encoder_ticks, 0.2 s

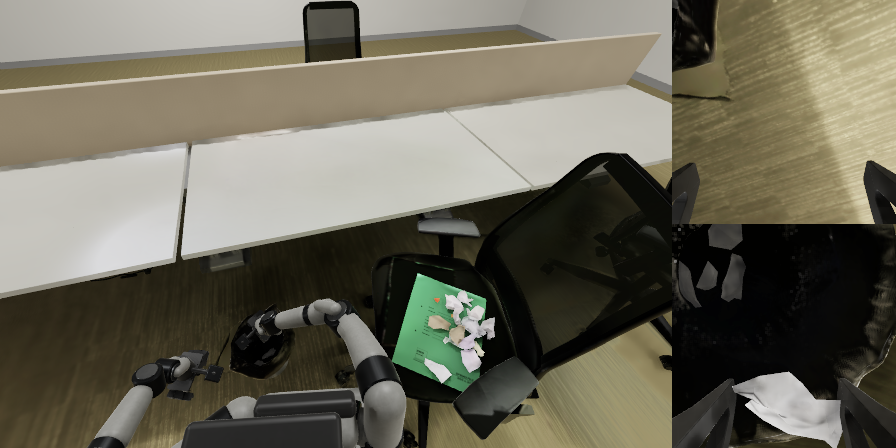R joints -69 -18 -101 -64 11 28 -33, 387 229 311, 19 25 -95, 68 66 31, 56. L joints -88 118 -102 -126 -14 -10 -63, 174 379 460, 0 -1 -100, -98 17 0, 89. Camera -117 -48 1466, 68 -4 -73, -6 -100 0
1266,1840,898,1318,2179,2371,1674,56,1041,3394,892,614,1885,1936,1332,89

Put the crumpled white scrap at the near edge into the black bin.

1287,1820,897,1349,2167,2359,1671,15,1041,3394,892,614,1885,1936,1332,89
